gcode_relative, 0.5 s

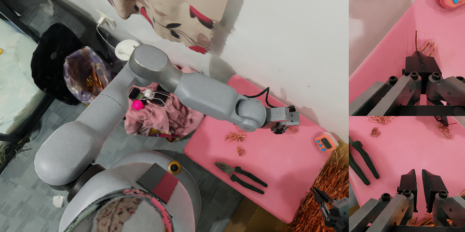R 344 -407 790, 36 61 -71, 86 -51 0, 11. L 533 -274 661, 42 -61 -67, -83 -56 0, 1. Camera 154 7 1669, 14 10 -98, 58 -81 0

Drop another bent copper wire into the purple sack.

T1 G91 G1 X0.0 Y0.0 Z0.0 A0.0 B0.0 C0.0 S12.0
T2 G91 G1 X-6.1 Y22.2 Z38.7 A-0.8 B1.9 C2.9 S0.0
